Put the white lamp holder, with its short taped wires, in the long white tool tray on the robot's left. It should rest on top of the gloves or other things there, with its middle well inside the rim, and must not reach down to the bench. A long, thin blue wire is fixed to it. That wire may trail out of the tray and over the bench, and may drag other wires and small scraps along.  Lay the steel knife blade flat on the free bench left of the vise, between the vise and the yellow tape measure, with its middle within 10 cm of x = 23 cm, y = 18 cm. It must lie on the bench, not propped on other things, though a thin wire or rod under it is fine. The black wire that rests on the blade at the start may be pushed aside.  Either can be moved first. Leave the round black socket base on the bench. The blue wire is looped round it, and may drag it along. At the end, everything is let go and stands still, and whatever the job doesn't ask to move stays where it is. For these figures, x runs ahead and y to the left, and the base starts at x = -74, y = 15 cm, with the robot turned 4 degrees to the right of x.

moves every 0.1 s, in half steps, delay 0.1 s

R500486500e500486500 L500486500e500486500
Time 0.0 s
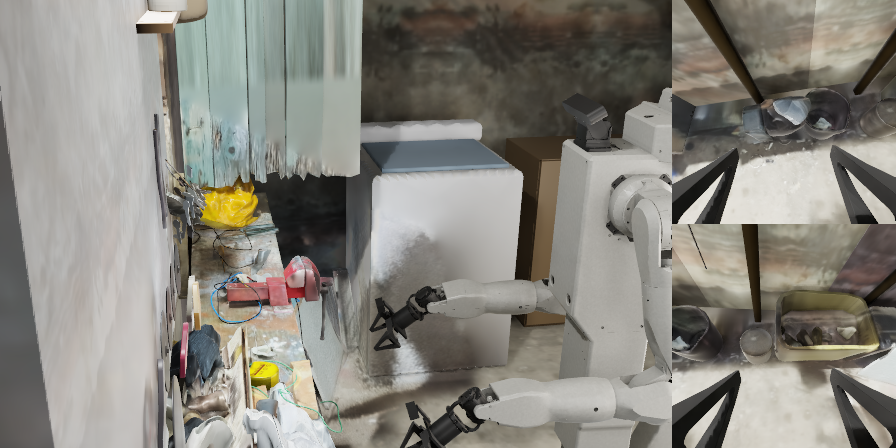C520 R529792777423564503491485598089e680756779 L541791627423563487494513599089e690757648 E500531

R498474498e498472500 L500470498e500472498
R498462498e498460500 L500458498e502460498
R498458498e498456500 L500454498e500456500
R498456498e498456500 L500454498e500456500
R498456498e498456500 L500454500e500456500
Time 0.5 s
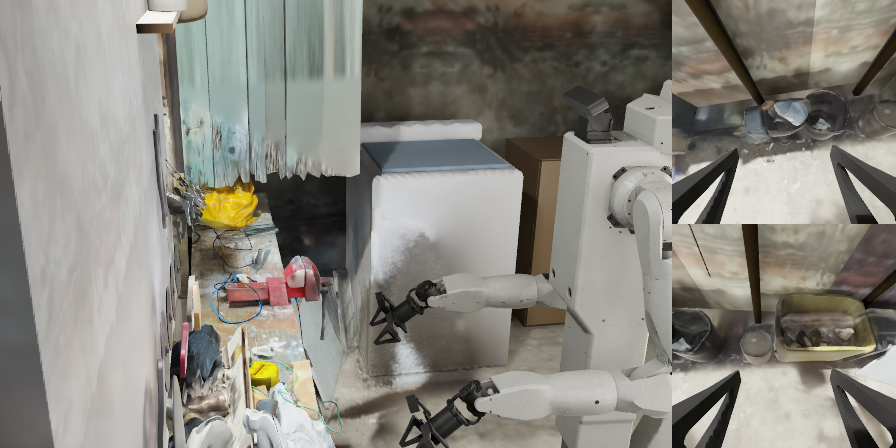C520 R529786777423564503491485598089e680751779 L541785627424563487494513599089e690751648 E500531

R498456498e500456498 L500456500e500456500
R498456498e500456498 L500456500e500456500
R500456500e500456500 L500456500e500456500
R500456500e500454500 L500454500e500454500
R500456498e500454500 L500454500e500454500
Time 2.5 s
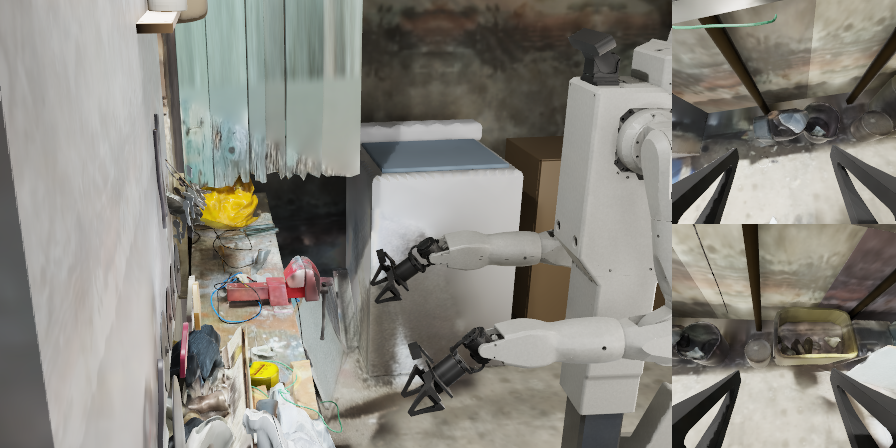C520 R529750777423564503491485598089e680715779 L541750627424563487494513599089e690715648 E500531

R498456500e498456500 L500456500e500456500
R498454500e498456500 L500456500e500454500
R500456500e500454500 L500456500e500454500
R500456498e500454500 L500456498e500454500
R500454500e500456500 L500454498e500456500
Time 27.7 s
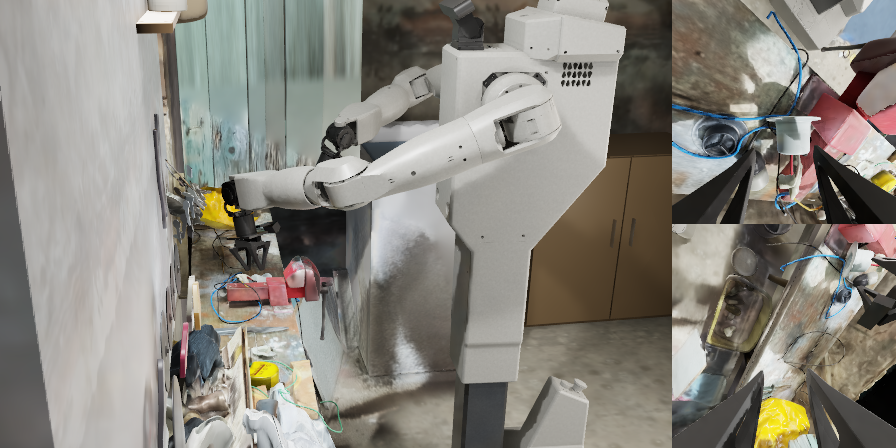C520 R481681781460591488429461441042e567616874 L445712729521595479569470434056e511637669 E500531

L498496498
L500496500
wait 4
L502500494
L505504490
L505506484
L505510488
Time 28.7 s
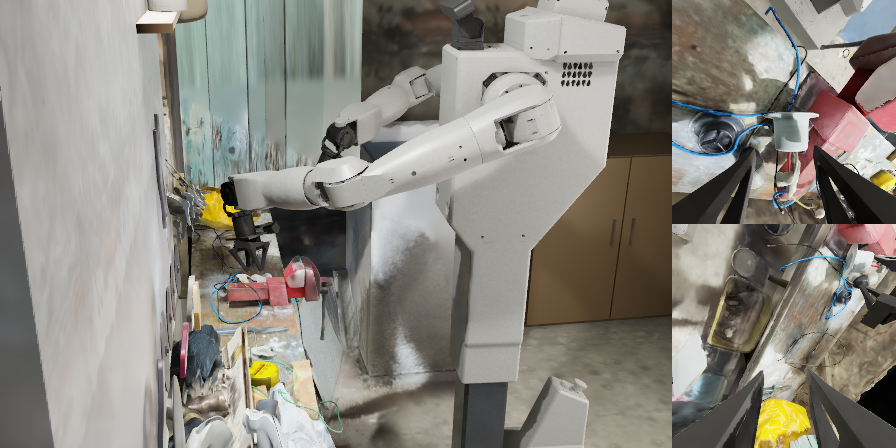C520 R482681781461591488429461442042e567616874 L445712728521595479569470434056e511636668 E500531

L505514492e497492490
L504518496e496492494
L504514496
L502510500
L502512498
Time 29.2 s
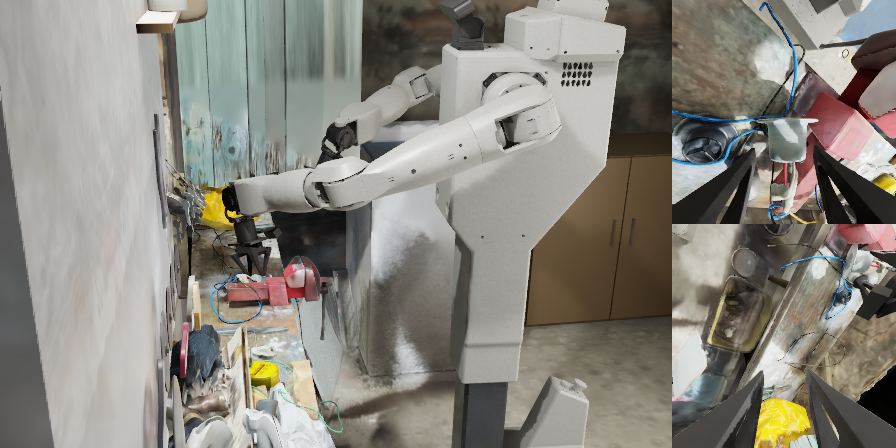C520 R482681781461591488429461442042e567616874 L446715727522595479569470434056e511636666 E500531

L504514498
L504516498
L504518496
L504518496
L506518496
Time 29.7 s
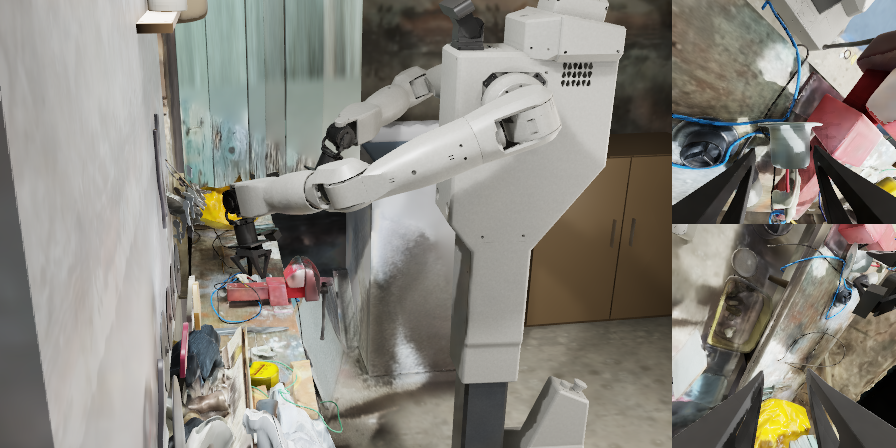C520 R482681781461591488429461442042e567616874 L447717727522596480569471434056e512637666 E500531

L506518496
L504512498
L502508498
L500504498502500500460
L500504498502500500460
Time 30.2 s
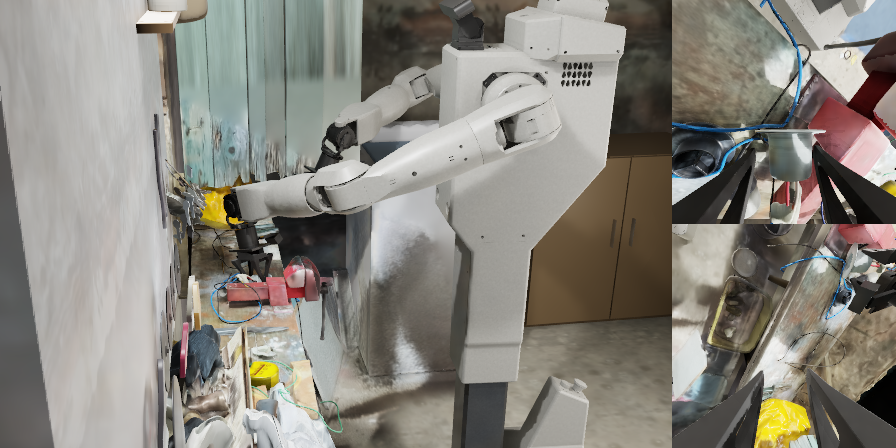C520 R482681781461591488429461442042e567616874 L447719726522595480569470434049e512638666 E500531

L500504500502500500460
L502504500500500500460
L502502500500500500460
hold
hold
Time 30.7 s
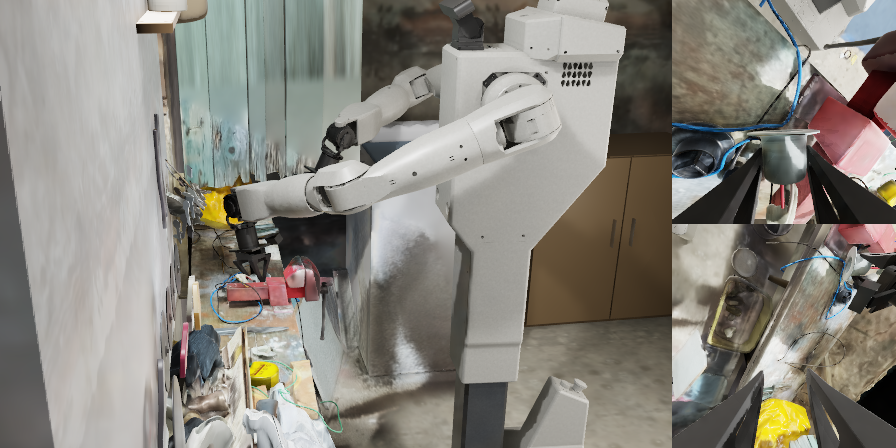C520 R482681781461591488429461442042e567616874 L447719726522596480569471434041e512638666 E500531

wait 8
L500482502
L498464504
L492432501
L492404505
L484372497502502504490
L481358484502504506490
L483390429503506510490
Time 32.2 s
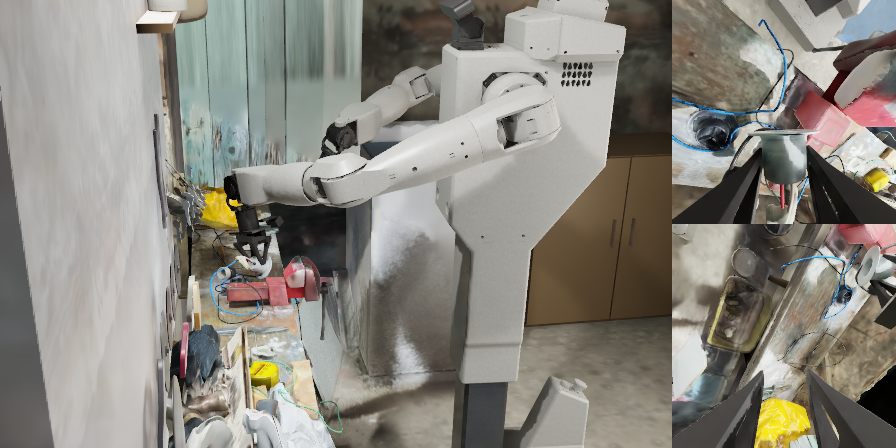C520 R482681781461591488429461442042e567616874 L448704727521596480568471433041e510632659 E500531

L487426389507510515490e503436362
L492460349507512517490e521446333
L497470327507514519490e538454322
L496470321508516523490e554462320
L496468313510518525490e570466317
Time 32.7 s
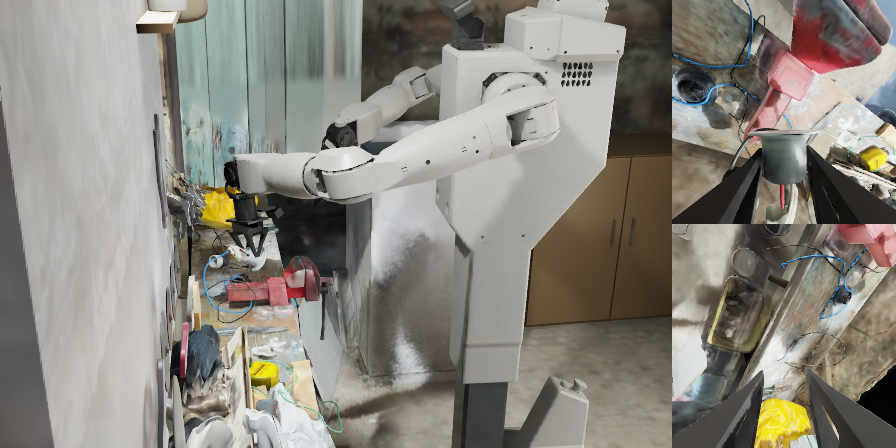C520 R482681781461591488429461442042e567616874 L446693707511598485565482427041e512623636 E500531

L499468305512520525490e587472314
L500470291512520527490e603476313
L499472279512520527490e617480314
L498474271514522529490e630482320
L496478263514524529490e640484326
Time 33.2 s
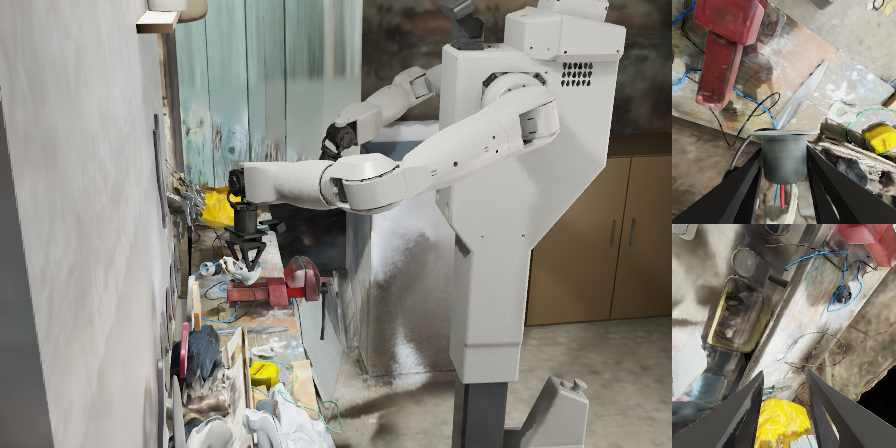C520 R482681781461591488429461442042e567616874 L445691681496600491559495419041e523620611 E500531

L495482255514524531490e647484337
L493486249514524531490e650482347
L494486245514524531490e651482361
L492486243512524531490e650480375
L494488243512524529490e643480391
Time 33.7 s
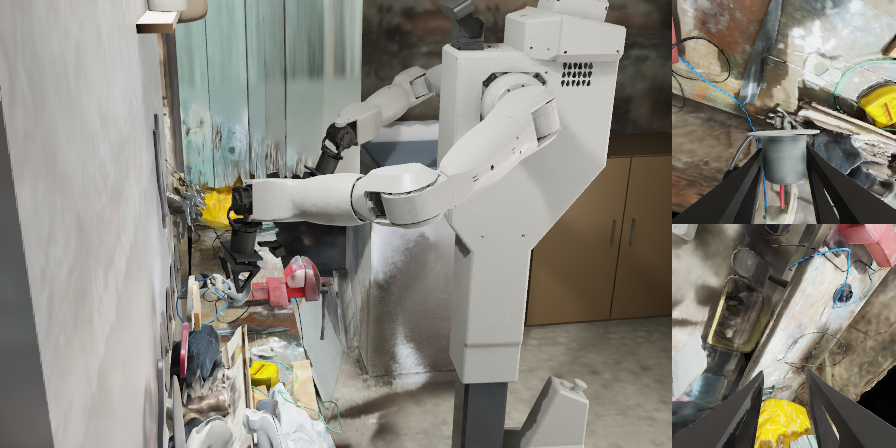C520 R482681781461591488429461442042e567616874 L442691651480598502547511413041e541619590 E500531

L493502251512522527490e629482410
L494514263510520525490e610488430
L494540313505510518490e571500459
L496562375501502510490e533512487
L494554451
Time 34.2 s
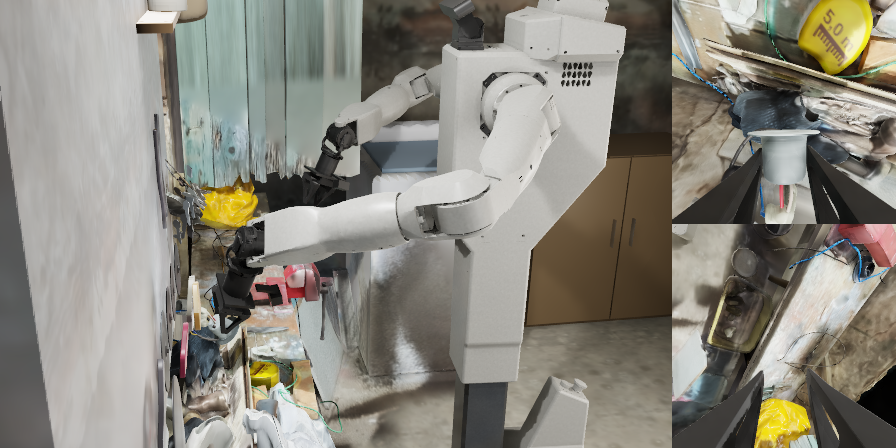C520 R481681781461591488429461442042e567616874 L440696610464592514531526408041e560618576 E500531

L489536515
L484510529
L483492515
L488484503
L490484499
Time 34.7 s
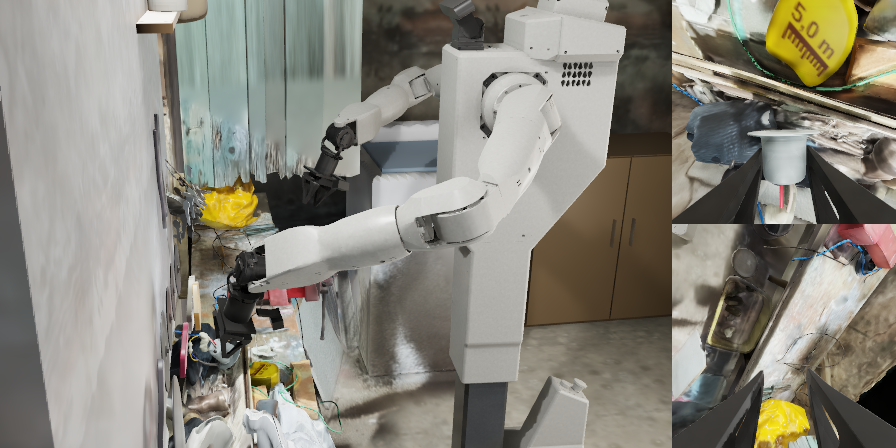C520 R481681781461591488429461441042e566616874 L440706609465592515530526408041e560622577 E500531

L490486499
L492488497
L496492500
L498494500
hold
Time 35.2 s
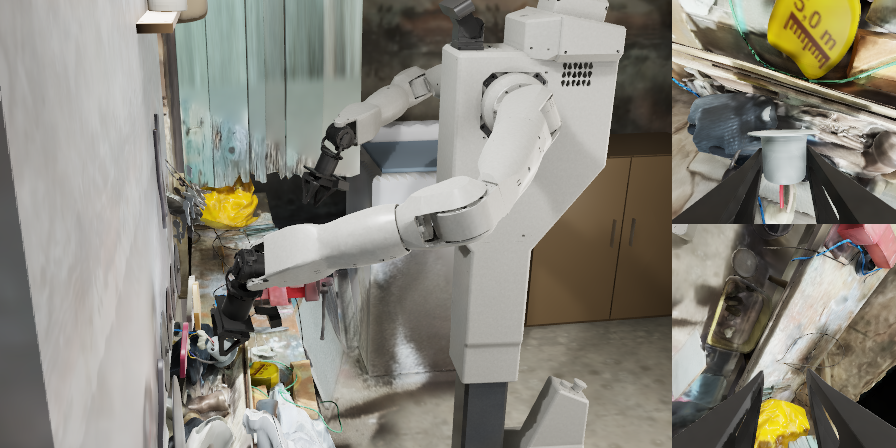C520 R481681781461591488429461441042e566616874 L439704608464592514530526408041e560621577 E500531

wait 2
L500504500
L500512500
L502510502
L504514500
L504518502
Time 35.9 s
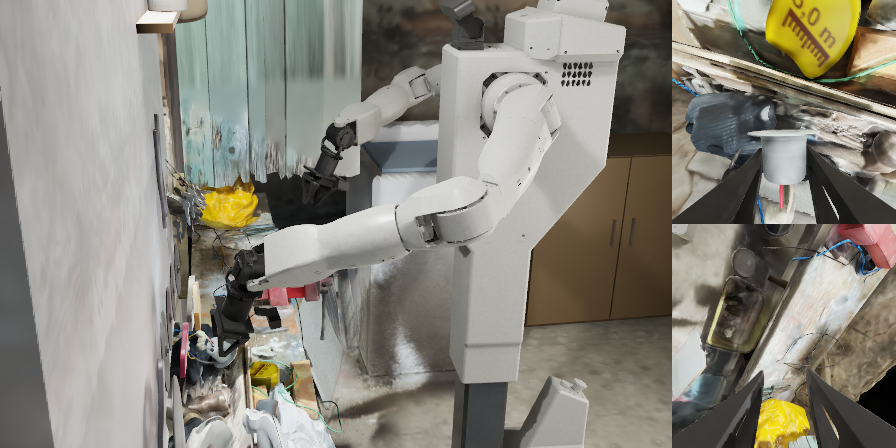C520 R481681781461591488429461441042e566616874 L439705608463592514530526408041e560622577 E500531

L504518504
L503520506
L503522506
L503518506
L500500500
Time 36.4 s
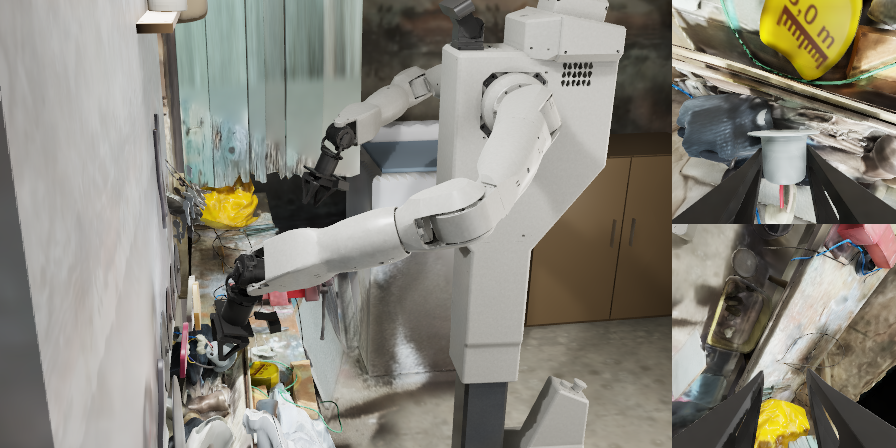C520 R481681781461591488429461441042e566616874 L439707607463592514530526408041e560622578 E500531

L500500500
L502504502
L502504502
L502504504
L502504504
L502504504500500500523
L502502504500500500523
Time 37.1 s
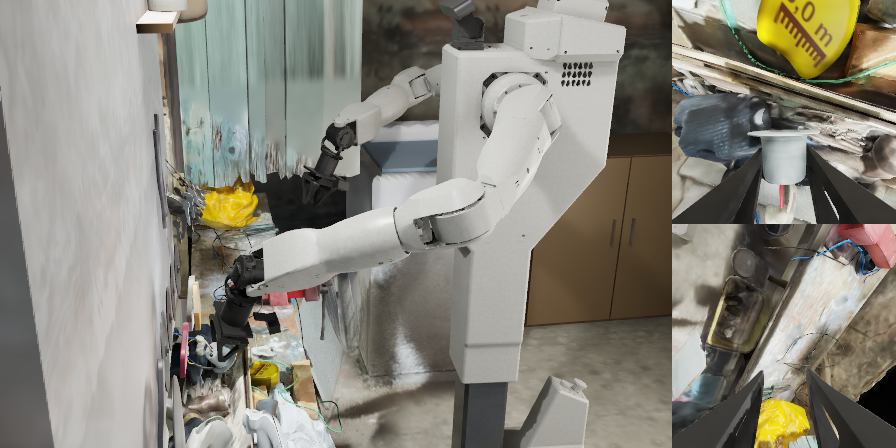C520 R481681781461591488429461441042e566616874 L438707607463592514530526408041e560622578 E500531

L502500504500500500521
L504502502500500500505
hold
L502500496
hold
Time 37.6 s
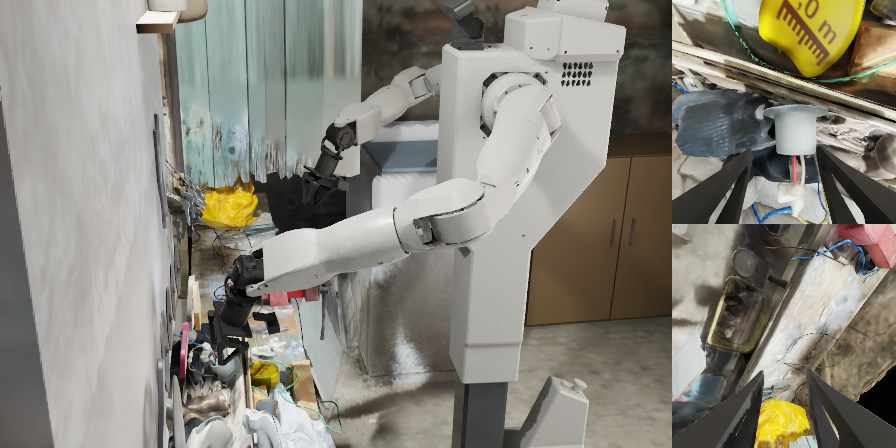C520 R481681781461591488429461441042e566616874 L438707607462592514531527409063e560622578 E500531

L506488497
L510476495
L521458492
L523440488
L533424491
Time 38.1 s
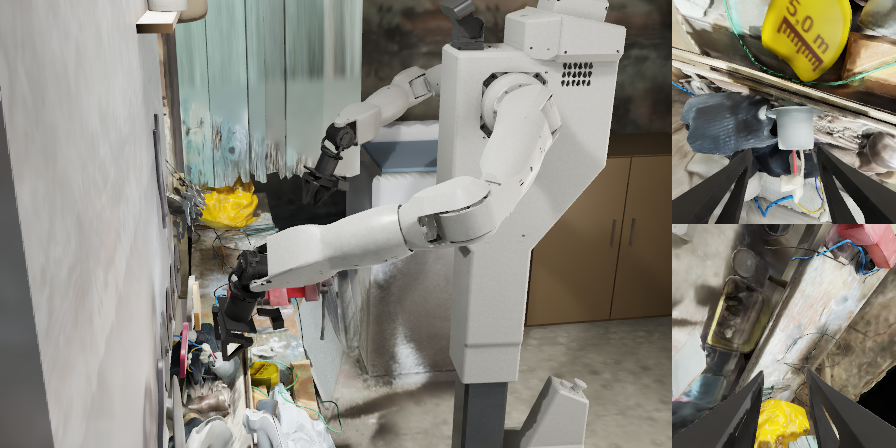C520 R481681781461591488429461441042e566616874 L441703607463592514530526408063e563620576 E500531

L543418495
L554420504
L558424507
L548440508
L536454507
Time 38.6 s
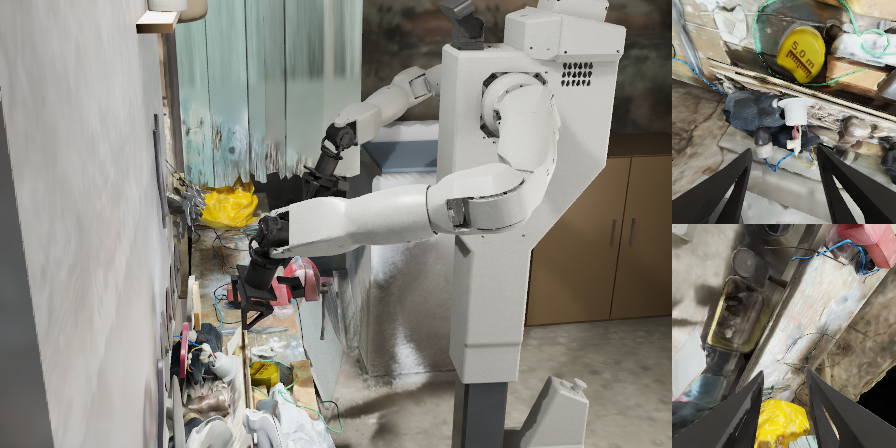C520 R481681781461591488429461441042e566616874 L454684609463592514530526408063e574613569 E500531

L518476503
L506490500
L500496500
hold
hold
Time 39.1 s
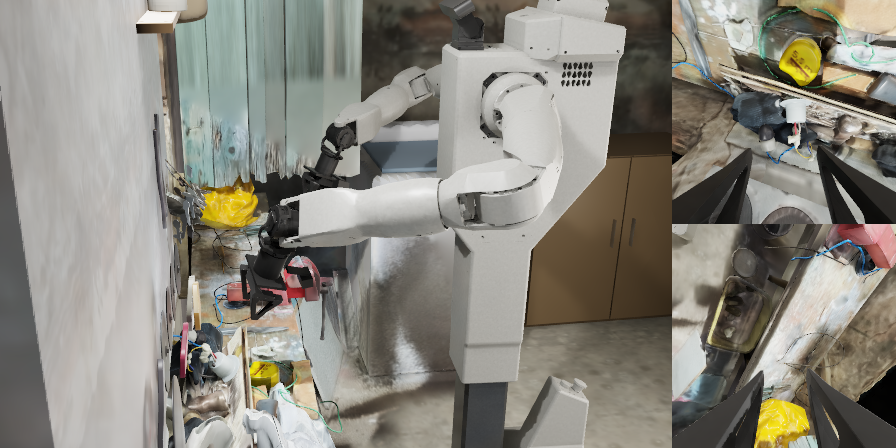C520 R481681781461591488429461441042e566616874 L456681609463592514530526408063e577611567 E500531

hold
hold
hold
hold
hold
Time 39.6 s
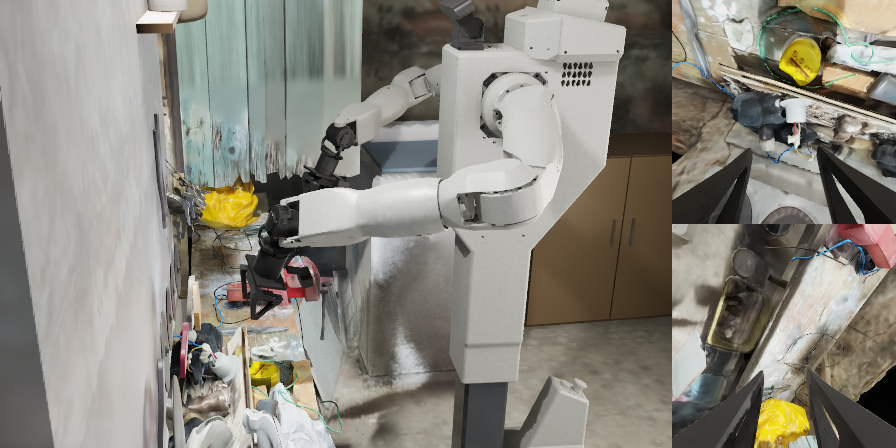C520 R481681781461591488429461441042e566616874 L456681609463592514531526408063e577611567 E500531

hold
hold
hold
hold
hold
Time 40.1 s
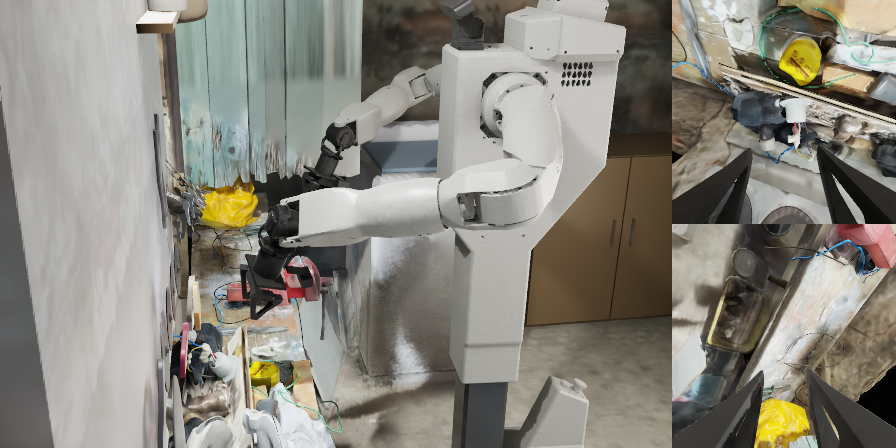C520 R481681781461591488429461441042e566616874 L456681609463592514531526408063e577611567 E500531

done
